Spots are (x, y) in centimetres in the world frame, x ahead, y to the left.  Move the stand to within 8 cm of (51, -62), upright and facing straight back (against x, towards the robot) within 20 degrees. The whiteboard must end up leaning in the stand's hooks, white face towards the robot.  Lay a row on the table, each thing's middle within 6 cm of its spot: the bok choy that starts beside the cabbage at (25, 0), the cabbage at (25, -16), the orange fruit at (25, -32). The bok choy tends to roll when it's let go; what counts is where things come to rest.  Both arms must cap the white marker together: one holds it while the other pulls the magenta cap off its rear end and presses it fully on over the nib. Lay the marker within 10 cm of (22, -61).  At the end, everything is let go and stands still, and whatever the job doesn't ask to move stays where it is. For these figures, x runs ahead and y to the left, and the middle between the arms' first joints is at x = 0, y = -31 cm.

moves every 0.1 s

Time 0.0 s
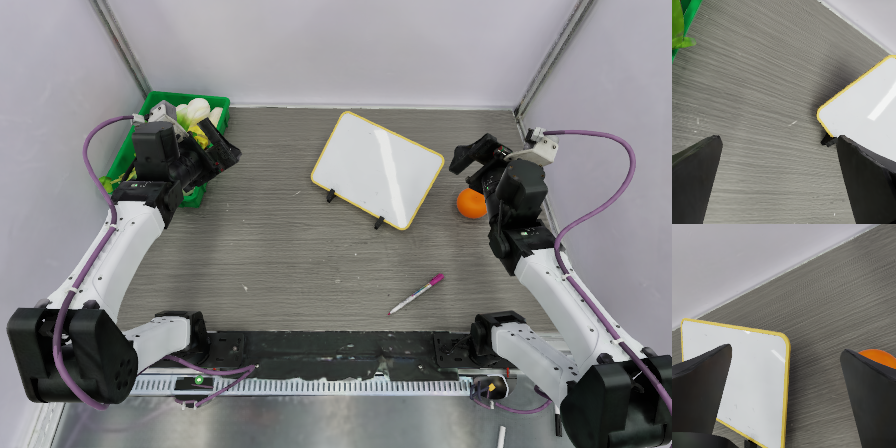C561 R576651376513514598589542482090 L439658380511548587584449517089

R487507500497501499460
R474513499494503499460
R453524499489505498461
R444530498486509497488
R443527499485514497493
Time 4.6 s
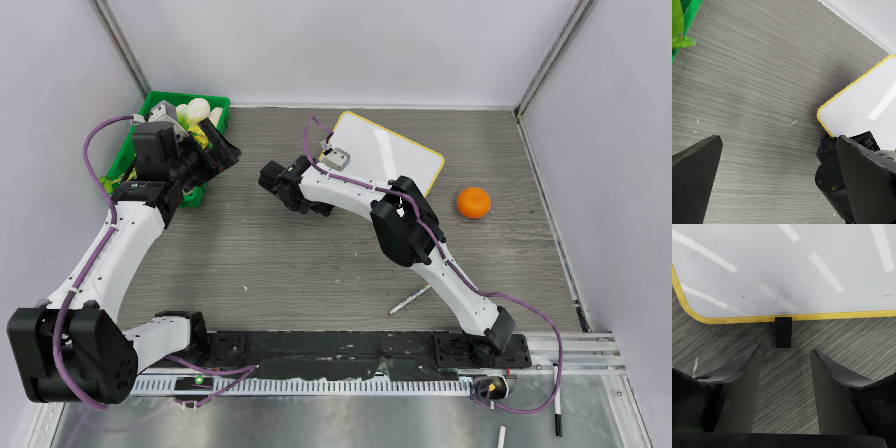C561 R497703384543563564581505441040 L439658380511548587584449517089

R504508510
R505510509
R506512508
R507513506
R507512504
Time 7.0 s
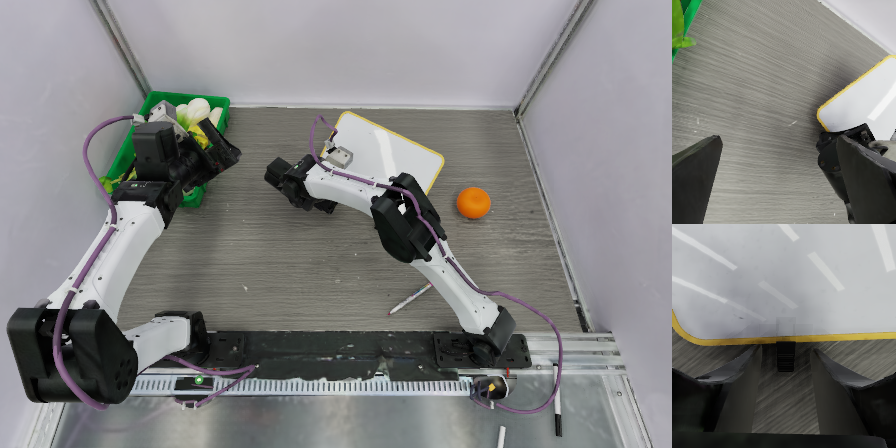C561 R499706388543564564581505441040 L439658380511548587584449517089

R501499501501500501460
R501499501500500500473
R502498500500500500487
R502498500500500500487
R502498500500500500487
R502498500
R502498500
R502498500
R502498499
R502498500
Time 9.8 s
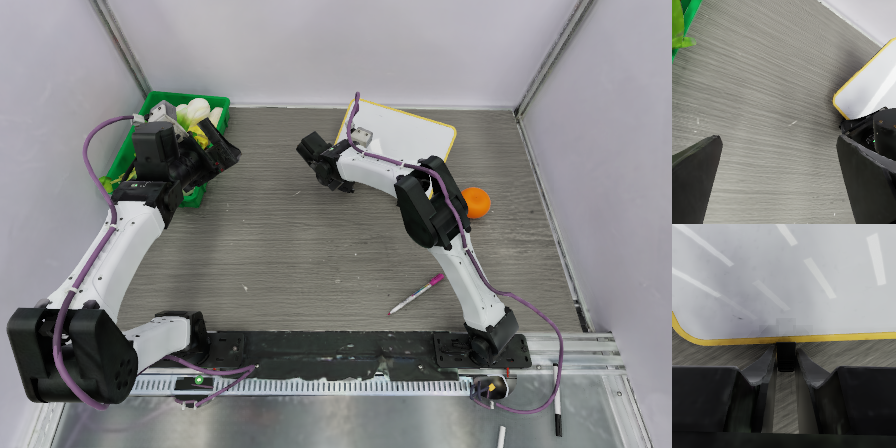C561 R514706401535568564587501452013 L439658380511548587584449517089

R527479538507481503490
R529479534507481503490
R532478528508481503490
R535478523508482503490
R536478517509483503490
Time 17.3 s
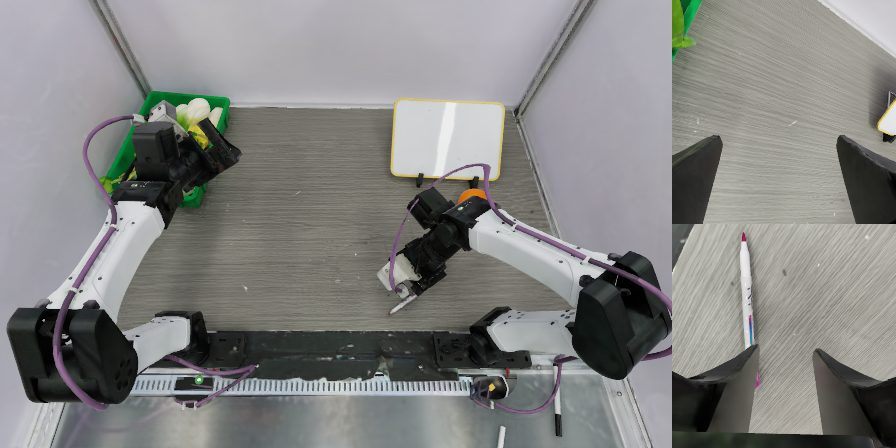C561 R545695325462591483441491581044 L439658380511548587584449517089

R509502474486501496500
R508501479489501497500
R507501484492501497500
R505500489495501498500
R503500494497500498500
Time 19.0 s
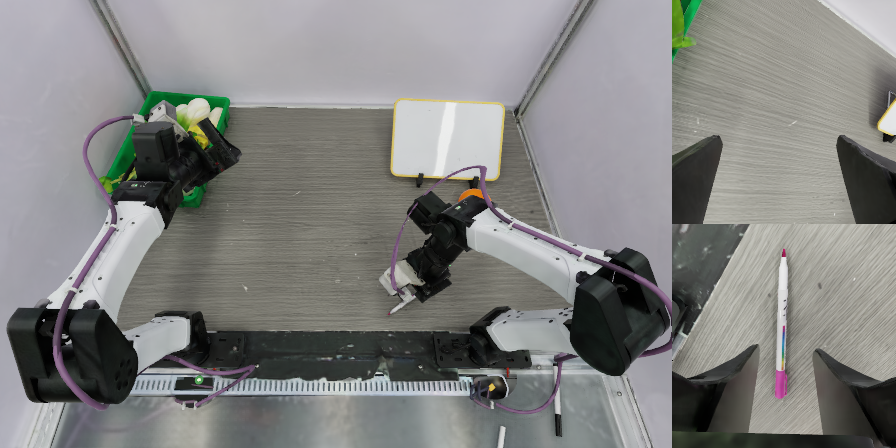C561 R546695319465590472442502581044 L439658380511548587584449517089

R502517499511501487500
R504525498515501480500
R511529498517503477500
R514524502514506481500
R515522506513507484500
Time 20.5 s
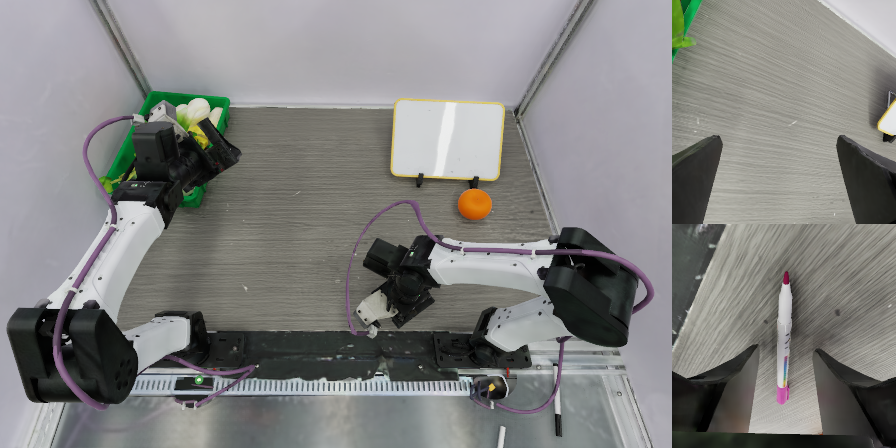C561 R545708317497600496442502581044 L439658380511548587584449517089

R512506502503501496500
R512506501502501496500
R512506500502501496500
R511505500502501496500
R507503500
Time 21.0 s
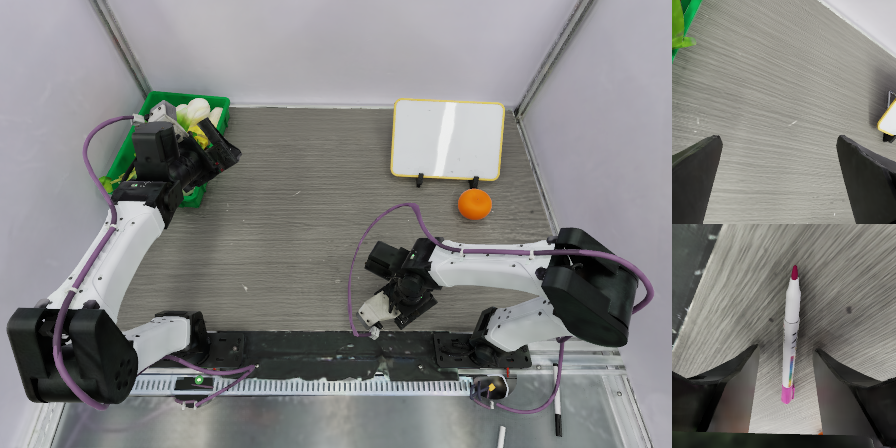C561 R548709317500600498443502582044 L439658380511548587584449517089

R503501501
hold
hold
hold
hold
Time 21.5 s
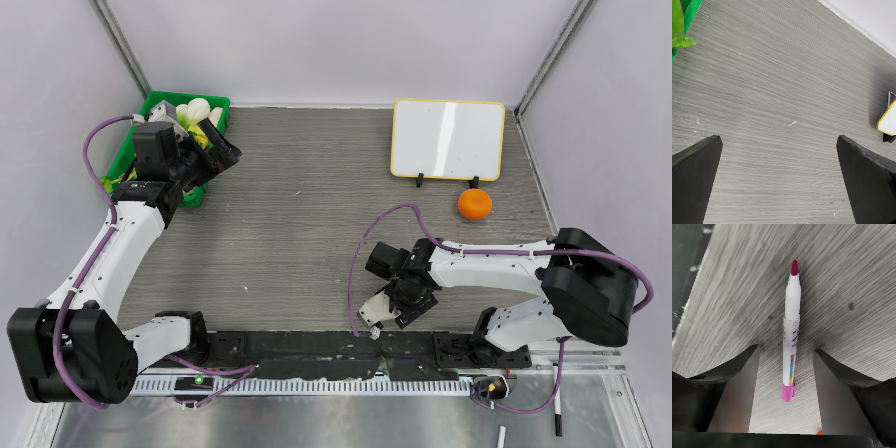C561 R548709318501600499443502582044 L439658380511548587584449517089

R500500499499500500460 L500500500500500500478
R500501499499500501460 L500500500500500500478
R499501499499500501468 L500500500500500500483
R499501499499499500492
R498501498499499501492
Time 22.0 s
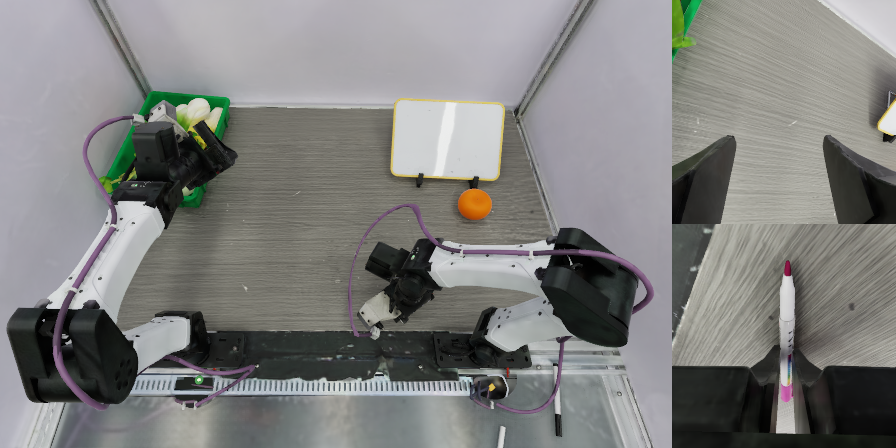C561 R548709318501600499443502582009 L439658380511548587584449517068

R498501498499499500492
R499501499
R499501499
R499497499
R500493499
R500485500499510501492
R499477502500520501492
R499469506500537501492
R498463514501551501492
R500464519501561500492
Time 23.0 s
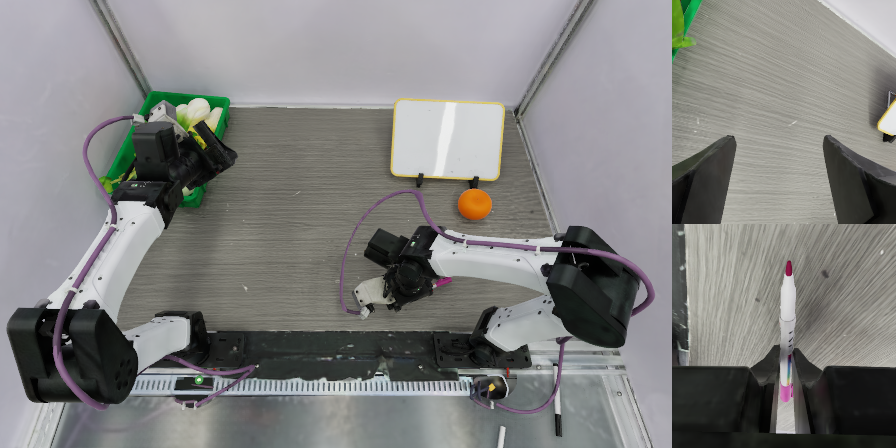C561 R548703320500600499471501596009 L439658380511548587584449517068

R504469520499564498492
R507474519497565496492 L512503493498503496500
R508476519497566496492 L525505485497506492500
R507474520498566496492 L545510472494511486500
R505473520499566497492 L563515460491515480500
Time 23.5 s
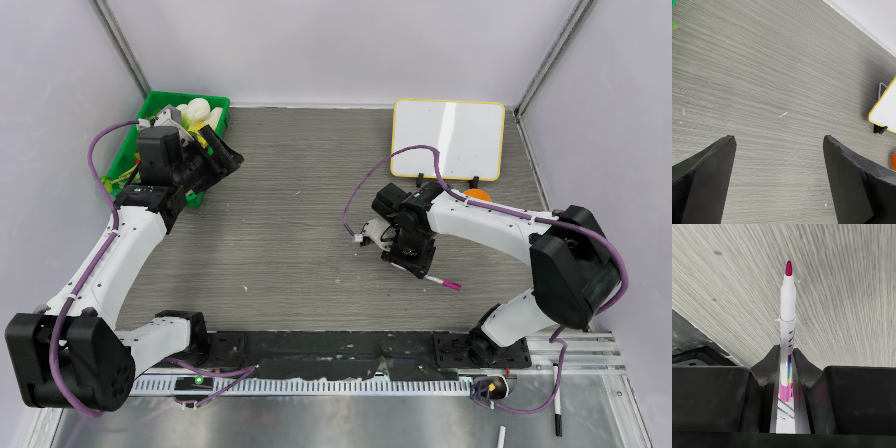C561 R550696327502600496540503592009 L443659378515548586582445516068

R505473521499566497492 L573517454488518477500
R504474521498566497492 L575518453487518475500
R504477518497566497492 L574518453486518474500
R502480515495565498492 L574517453486517474500
R501483510494565500492 L574511455488516473500
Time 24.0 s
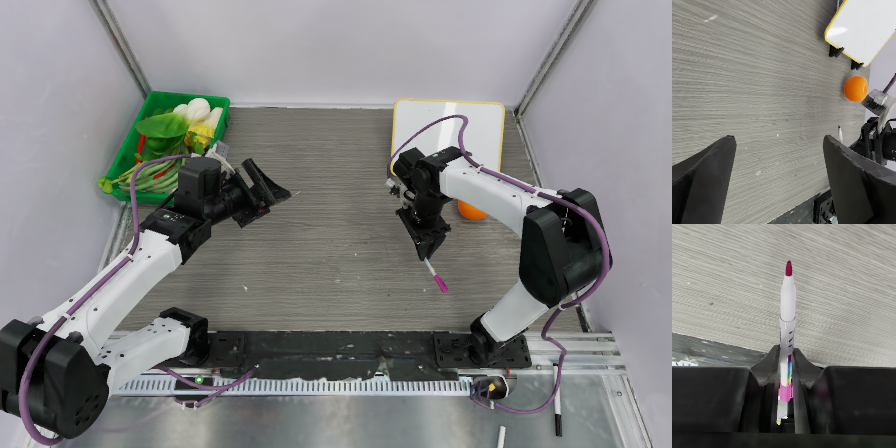C561 R552690336500600492595503530009 L474668358550552569567426508068

R499484509493564501492 L574506458490516472500
R498484509493564502492 L574503460491515471500
R497484511493564502492 L573502461491515471500
R497484512493565503492 L574501462490515471500
R497484513493565503492 L574497462491515470500
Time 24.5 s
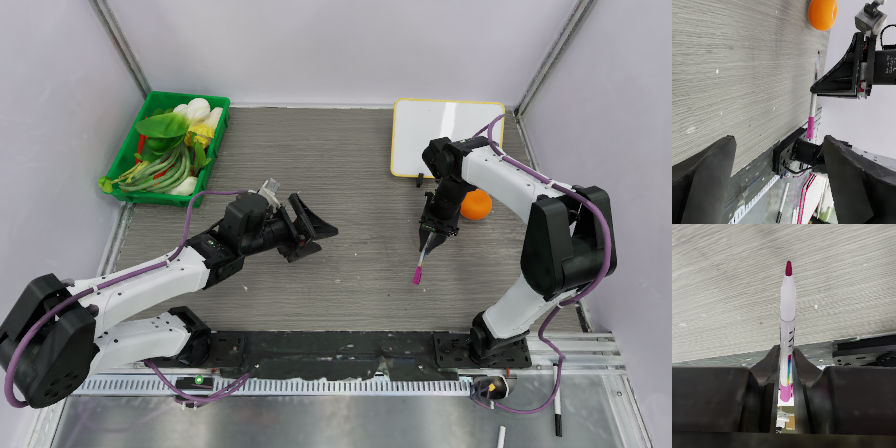C561 R552688340490599487589504455009 L501676339575545547546412510068

R497484513493564503492 L575494474493513472500
R497484512493562503492 L575491484496510474500
R497485508495551502492 L561485499500505479500
R498487505496541502492 L549476509503502482500
R498490503498526501492 L532464514506499484500
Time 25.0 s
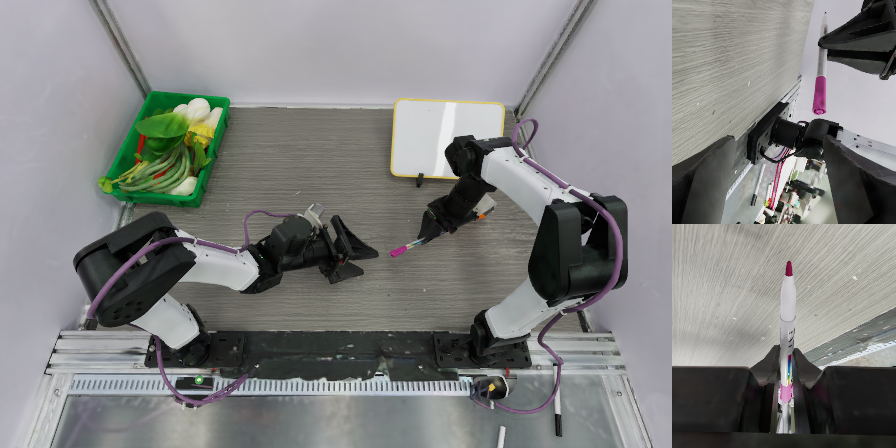C561 R551685344480597489550500413009 L521685331586539533535408517068

R499492503500516501492 L520466513507498488500
R500493502501509500492 L511477506505499492500
R501493502501506500492 L508485503503500495500
R502493501502504500492 L507487502503500496500
R502493500502503500492 L507488502502500496500
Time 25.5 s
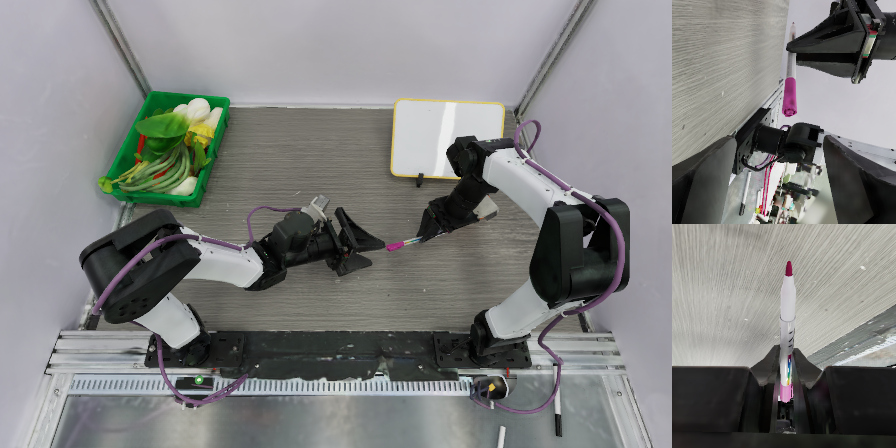C561 R550685345479597489539498408009 L524679334588530535527405513068

R502494500 L506490502502500497500
R502496499 L505492502
R501499499 L502497502
R501501498
R501501498 L500503500
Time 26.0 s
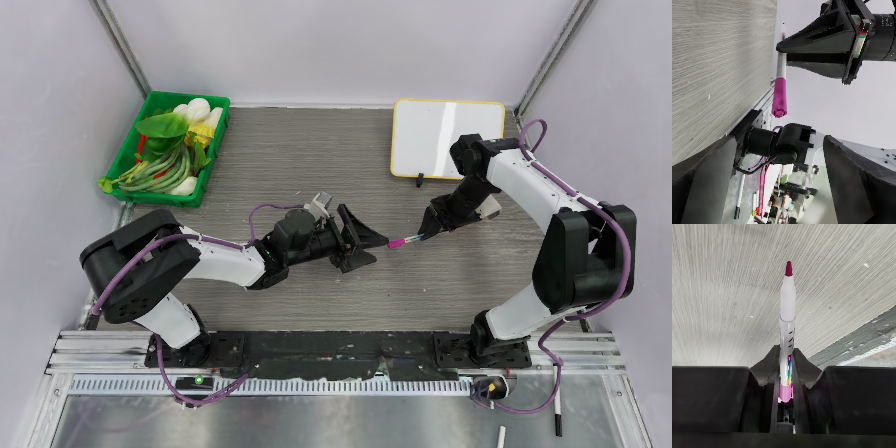C561 R551683345478597493537501407009 L526676335589526536524404511068

R501501498 L499503500
R501501498 L499502499
R500501498
hold
hold
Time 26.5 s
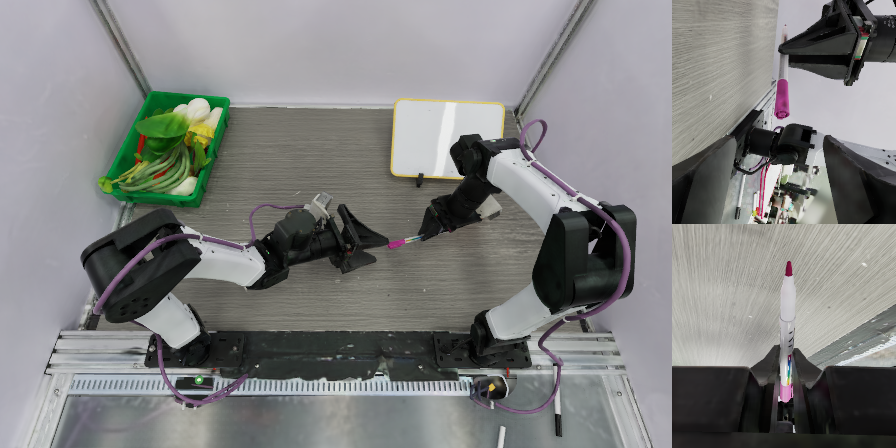C561 R551683345478597492537501407009 L526676335589527536524404512068

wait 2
L508502503
L515504506
L519504508
L518503509
L515501508
L513499507
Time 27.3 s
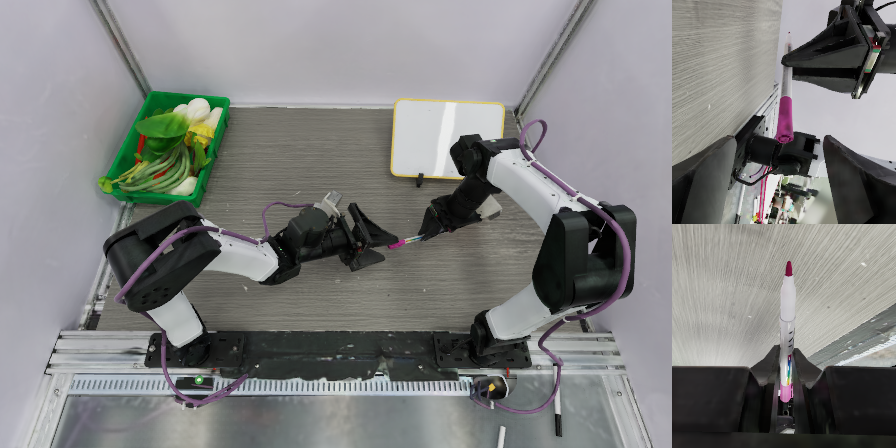C561 R551683345478597492537501407009 L532678337589528535526404512068

L510499505
L509499504
L509498505
L510498506
L511499506
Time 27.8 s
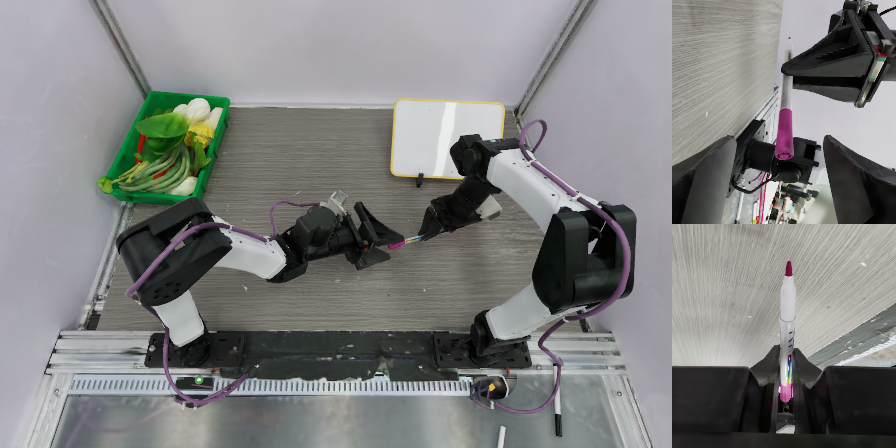C561 R551683345478597492537500407009 L535679338589529536526404512068

L509498505
L506498503
L503497502
L502497502
L502497502
L502497502
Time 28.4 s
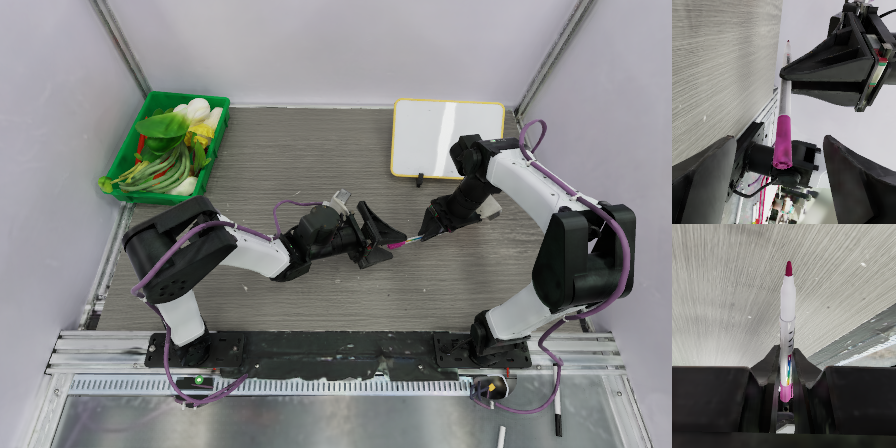C561 R551683345478597492537500407009 L536679339589528536526404512068

L502497502
L502498502
hold
hold
hold
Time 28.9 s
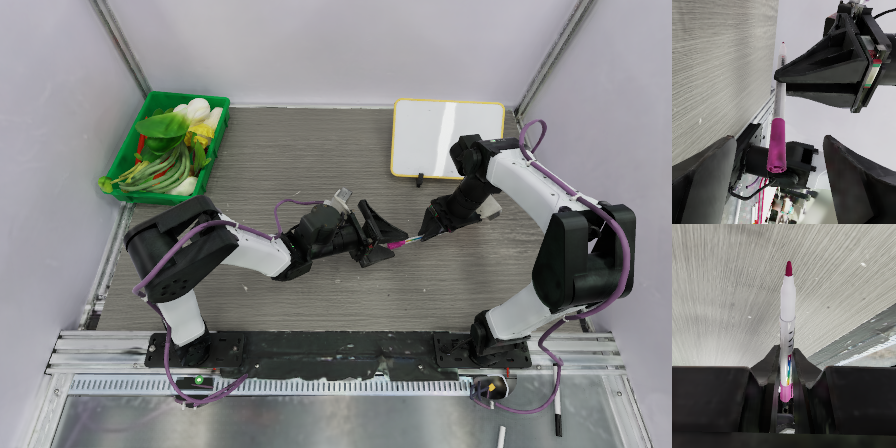C561 R551683345478597492537500407009 L537678339589527536525404512068

hold
L500501500500500500460
L500501500500500500460
L500501500500500500460
L500500500500500500470
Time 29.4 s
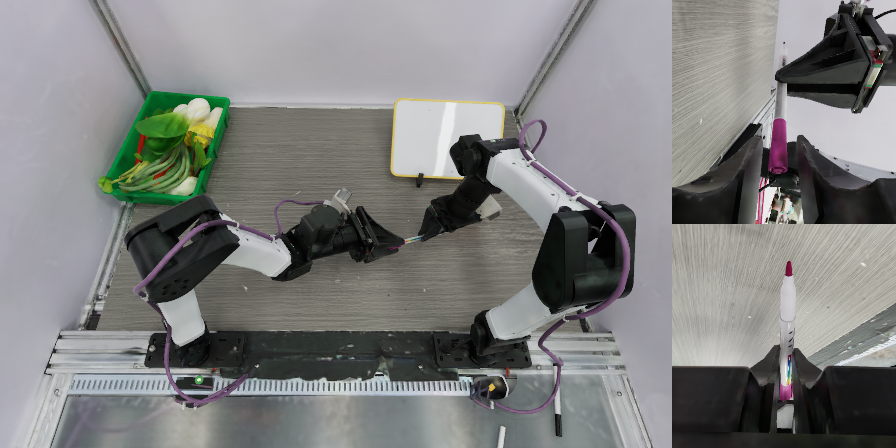C561 R551683345478597492537500407009 L537679339589527536525404512018

L500500500500500500475
L500499500500500500489
L500499500500500500490
L500499500501500500490
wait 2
L496498498
L491497497
L485495494
L479494491
L473493488
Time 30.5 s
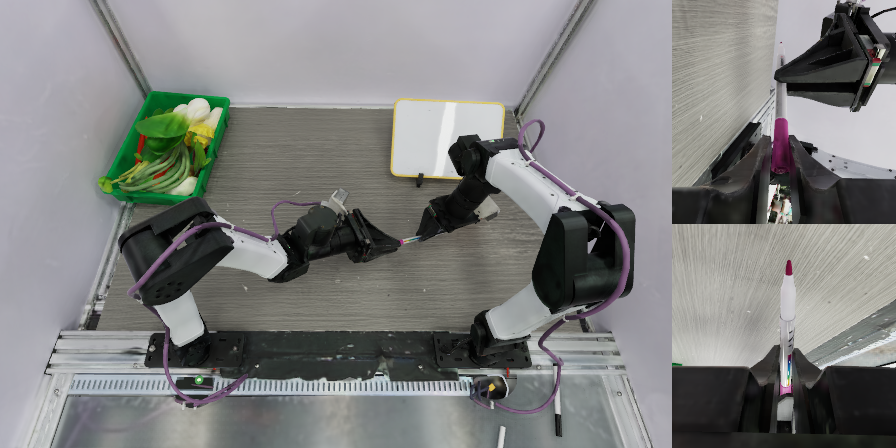C561 R549682344475596491538501407009 L535678338589527537524404512011

R504501502 L471494487
R509503504501501496492 L476497489
R513505506502501494492 L482499493
R508503505502501497492 L490501496
R500500503 L492507495498502502490
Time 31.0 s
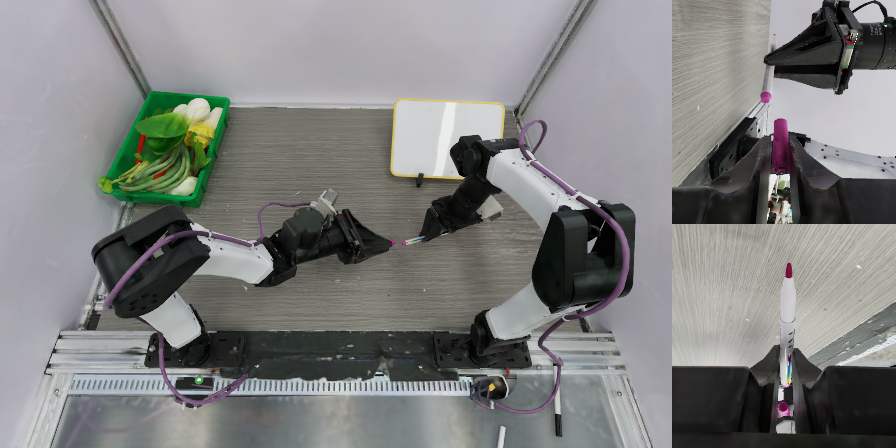C561 R552683344480597491537499407009 L530674337589525538522403511011

R497499502 L492509495498502502490
R496498501 L492508495498502502490
R496498500 L493507496499502502490
R496498499 L496503497
R496498499 L498500498
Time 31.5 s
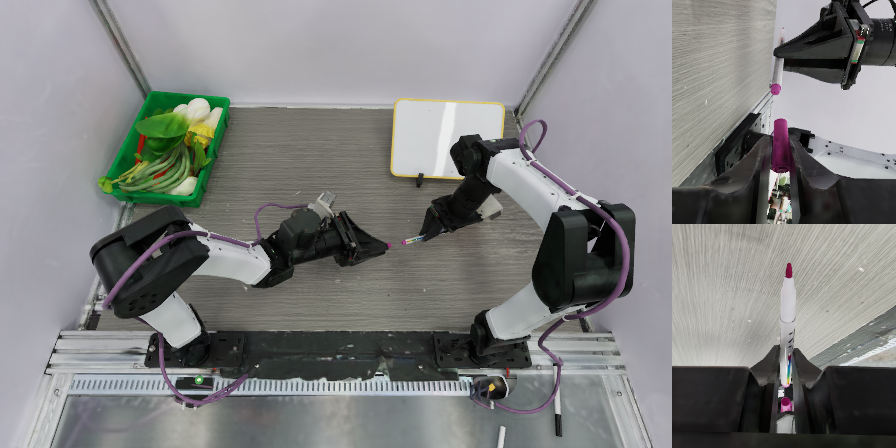C561 R552684345480598492537500407009 L528676336589526536524404512011

R497498499
R497498499 L499502499
R498499499 L500503500
L500503500
L500502501
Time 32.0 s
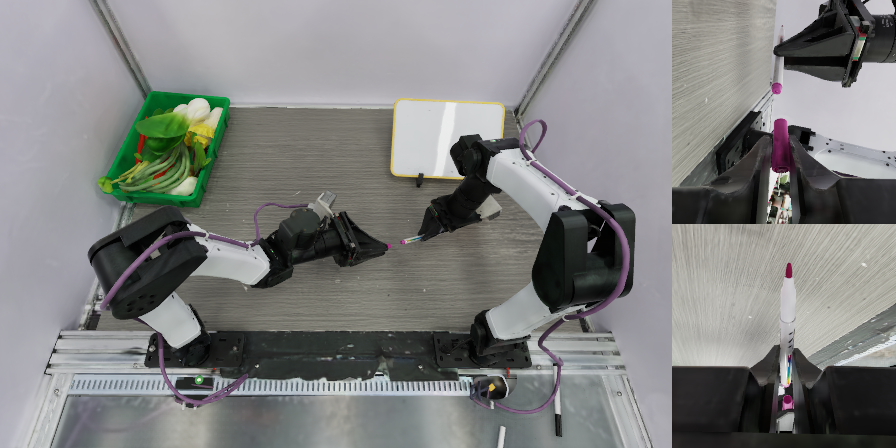C561 R551683345478597492537500407009 L528676335590526536524404511011

hold
hold
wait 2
R500500500503487501492
R500499500506473502492
R500499500511453504492
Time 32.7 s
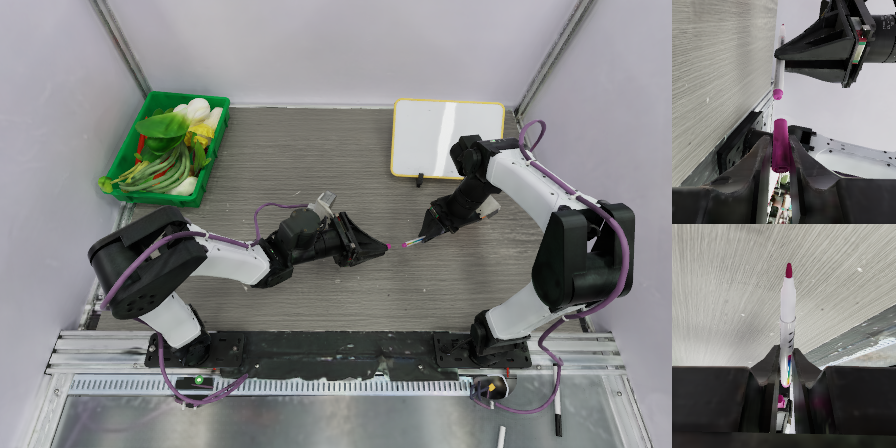C561 R551684344478597491548502412009 L528676335590527536524404511011

R500499503515438506492
R499497506518427507492
R499495507521421508492
R500495507521419509492
R502496506521418509492
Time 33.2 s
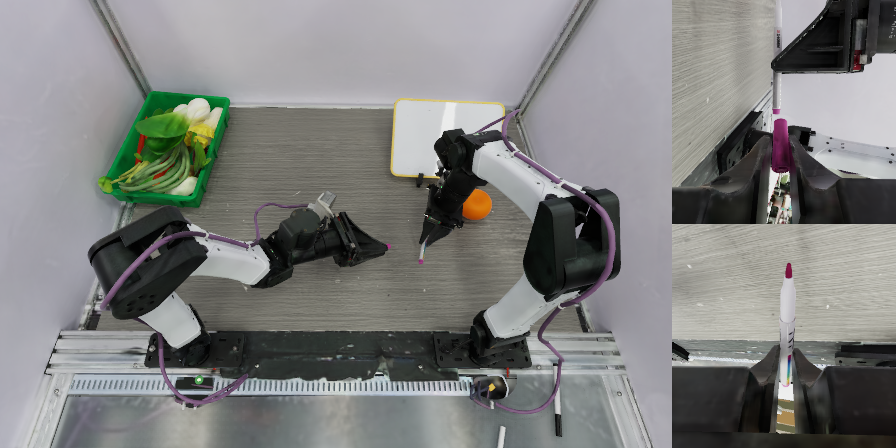C561 R551684342477597490596520478009 L528676335590527536524404511011

R502496508521418509492
R502496508521418509492
R501496509521417509492
R501495510521417509492
R500494510521417510492 L502500501
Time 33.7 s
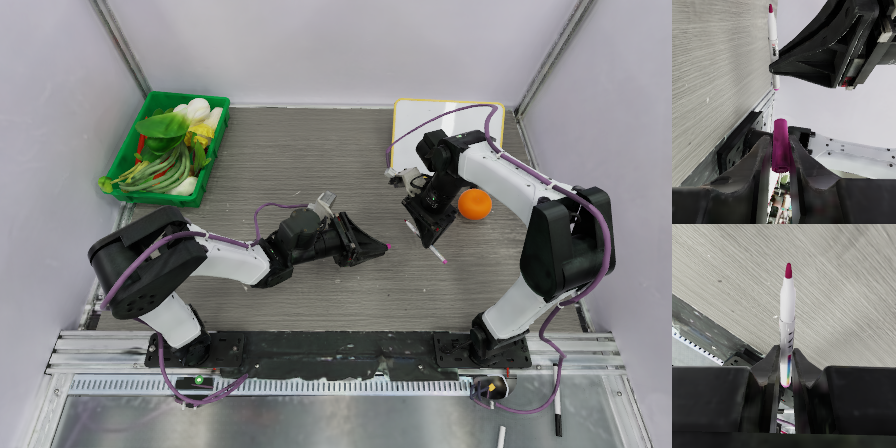C561 R553686342478597487568525569009 L528676335590527536524404511011

R500492509522417510492 L504500501
R500492507522418510492 L506500502
R500494504520419509492 L509499503
R500496504516434507492 L511497504
R499497505513447506492 L511494505
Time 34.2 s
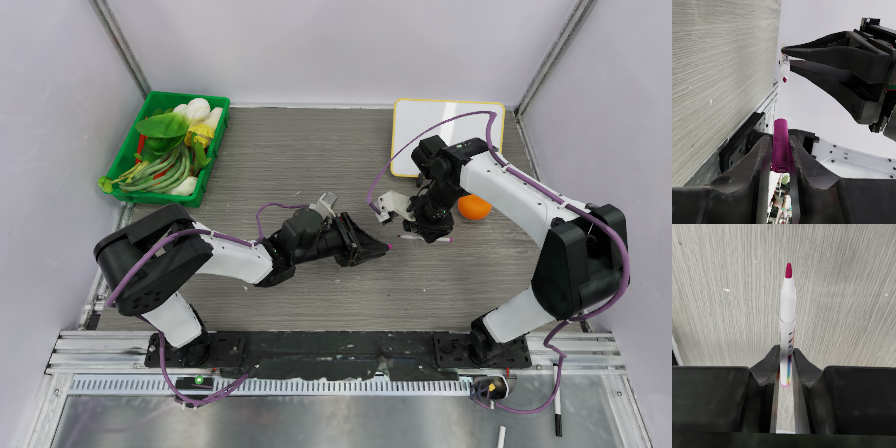C561 R554684344477597489492509599009 L529677336589528535525404512011

R499497503508466504492 L509494504
R499497502505479502492 L506495502
R499496501503489501492 L505496501
R499497499502494501492 L505496501
R499497499501497501492 L505496501
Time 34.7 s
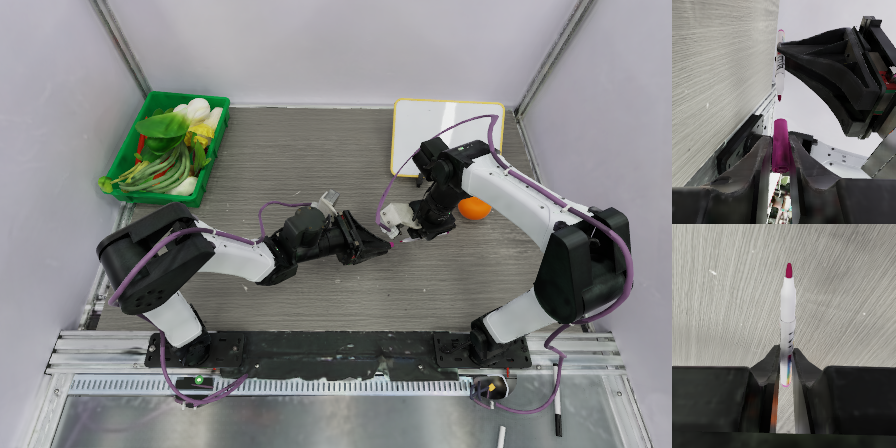C561 R554685345478597489464502593009 L530677337589527536525404512011

R500497498 L504497501
R500497499 L503498500
R500498498 L502499498
R500499498 L501499498
hold
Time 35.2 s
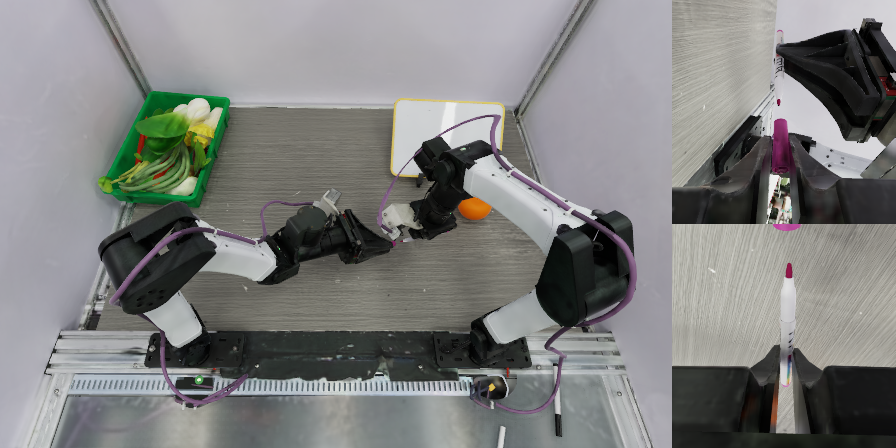C561 R554684345477597490463501593009 L531676337589527536524404511011

hold
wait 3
L502501502
L504503503
L508503505
L511504505
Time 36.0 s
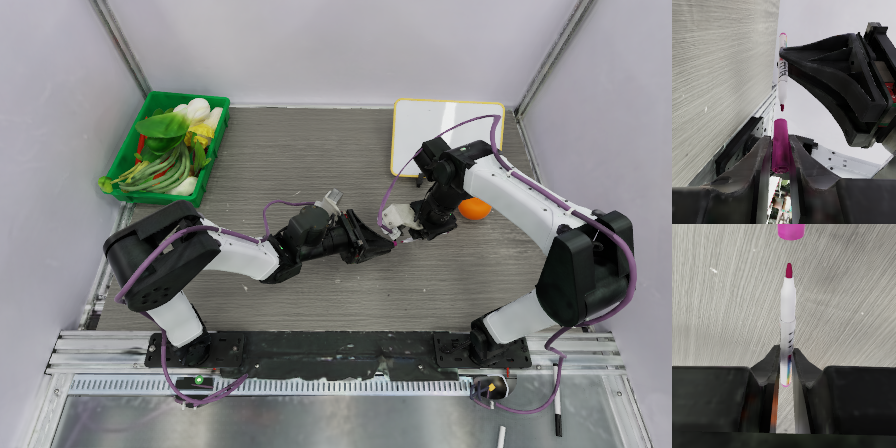C561 R554684345477597490463501593009 L532677338589528536525404512011

L509501504
L506499502
L502497501
L501497500
L501497500
L501497500
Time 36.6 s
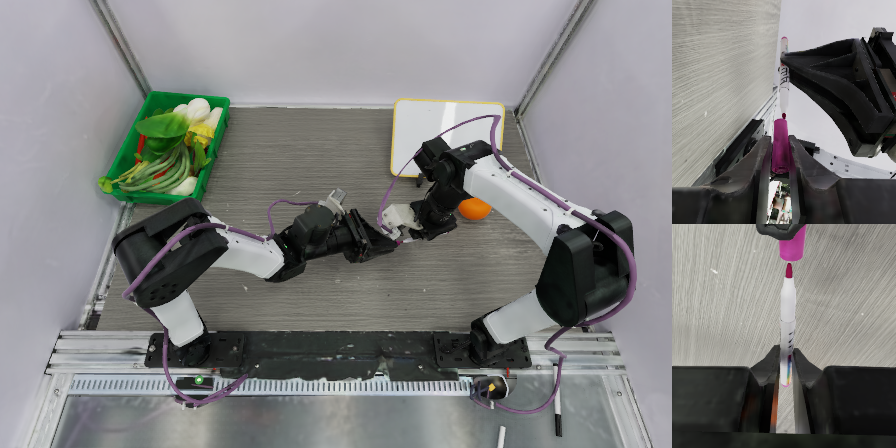C561 R554684345477597489463501593009 L534678338589528536525404512011

L501497500
hold
hold
hold
hold
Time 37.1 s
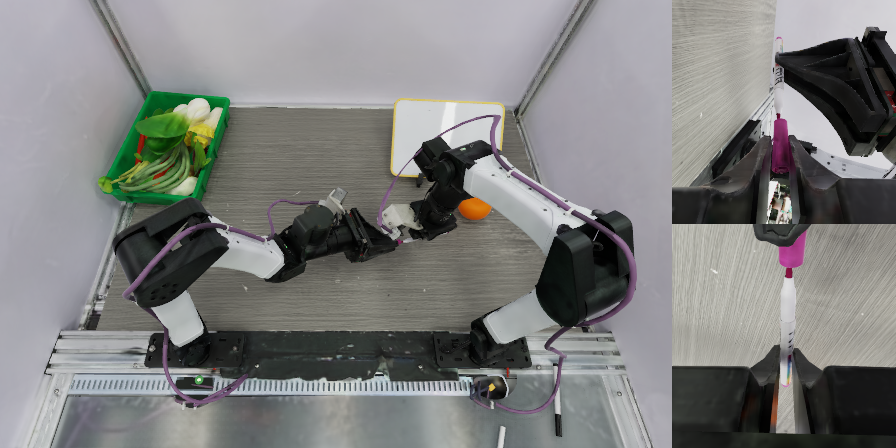C561 R554684345477597489463501593009 L534677338590526536524404511011

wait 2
R498499499
R495499499
R491497497
R487496496
R490496497
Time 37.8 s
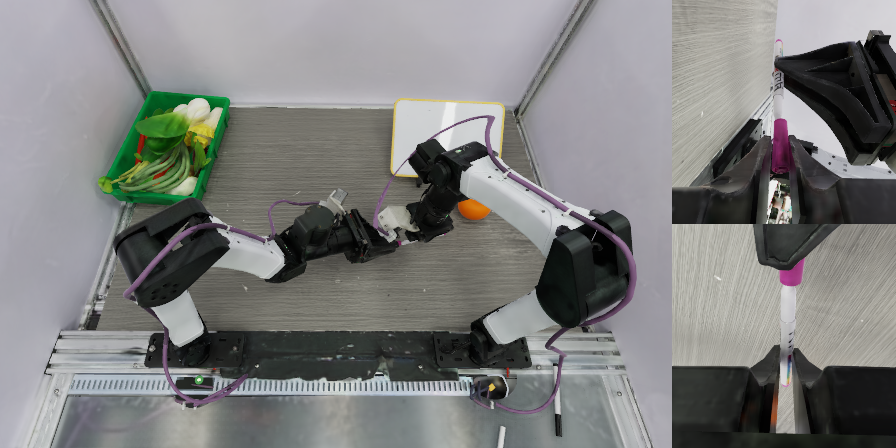C561 R551684343478597488462502592009 L534678338590527535525404511011

R493496499
R497496502 L499498502
R498496503 L499497503
R498496503 L499498503
R498496503 L499498502
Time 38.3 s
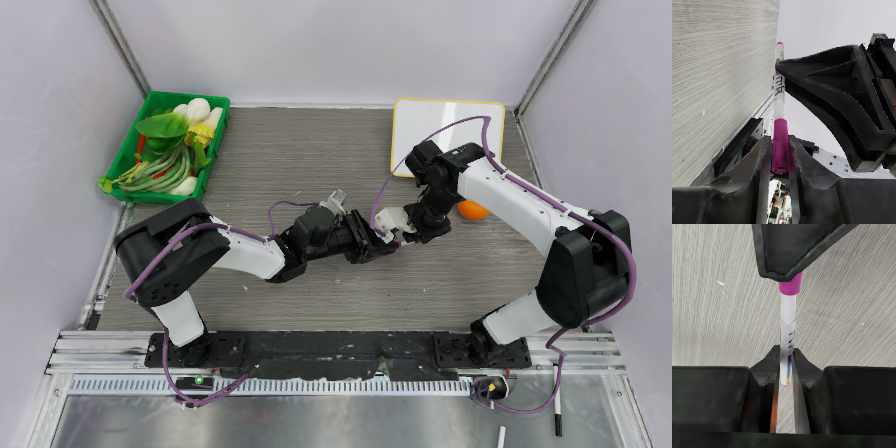C561 R551684343478597488463503593009 L534678338590528535525404512011

R498496503 L500498501
R498496503 L500498501
R498496503 L500498501
R499497503 L500498500
R500498502
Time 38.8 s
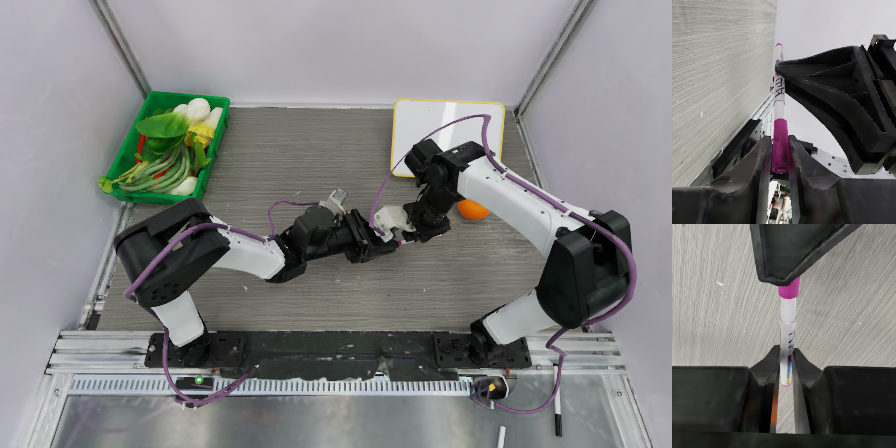C561 R550683343477597489463502593009 L534677338590527536524404511011

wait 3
L502501500
L504502500
L508503502
L512505505
L515506507
L517506507
L518505507
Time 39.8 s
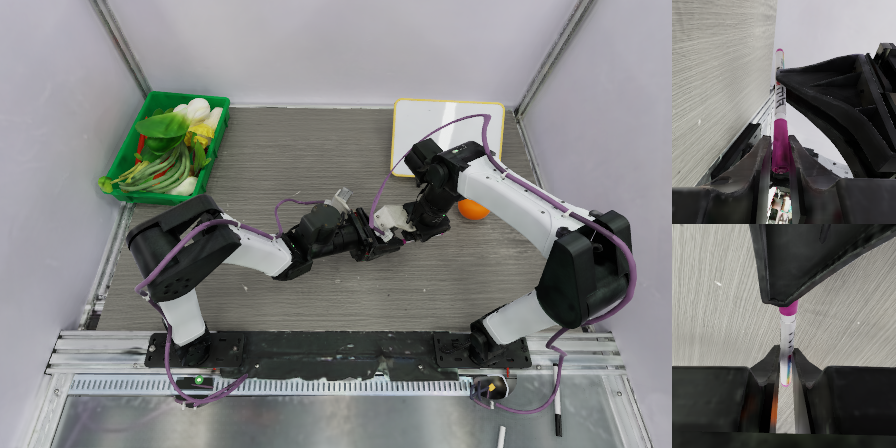C561 R550683344478597489463502593009 L538679340590526535524404511011

L518505507
L515504506
R496500498 L511503504
R495500498 L507503502
R494500498 L506502502
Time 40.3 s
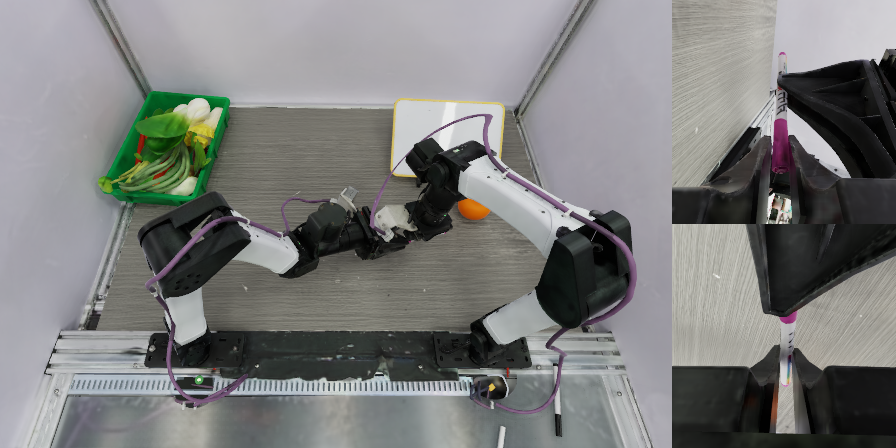C561 R552683344480597490464502593009 L540679341590526535524404511011

R495500498 L501501500
R494500498 L497499498
R494500499 L494499498
R494500499 L491498497
R494500499 L492498497
R494500499 L492499497
R496500499 L493499498
